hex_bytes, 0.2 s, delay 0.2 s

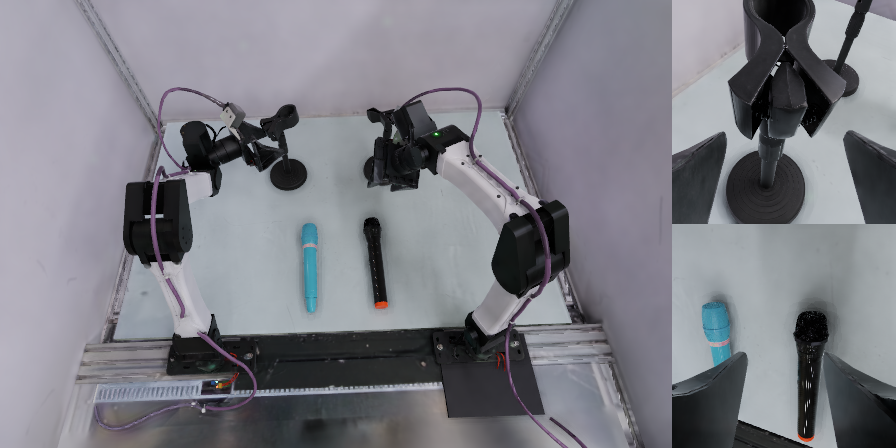R 101 761 541, -35 84 42, 93 36 6, 57. L -175 761 676, 84 3 54, 54 -13 -83, 85. Camera 937, -1 87 49, 100 1 0

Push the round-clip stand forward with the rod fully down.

80080080080080080053184174F5F5A36777710000
